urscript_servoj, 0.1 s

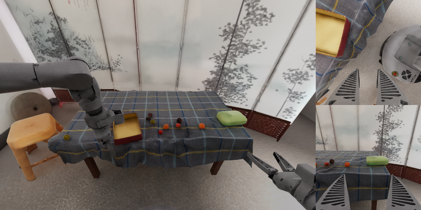R joints -94 -7 39 -113 23 -3 32, 405 -497 133, 97 0 -26, 0 -100 0, 119. L joints -44 61 101 -118 -69 79 -19, 437 234 140, 3 -5 -100, -87 -50 0, 53. Base. Camera 48 23 675, 82 -2 -57, -2 -100 2
servoj([-1.6442, -0.1302, 0.6870, -1.9660, 0.4092, -0.0451, 0.5559]) # right
rq_move(2) # right
servoj([-0.7603, 1.0705, 1.7550, -2.0559, -1.2038, 1.3758, -0.3294]) # left
rq_move(143) # left
set_base([0.000, 0.000, 0.0000])

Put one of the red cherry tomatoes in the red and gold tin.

rq_move(142) # left
set_base([0.009, -0.003, 0.0000])
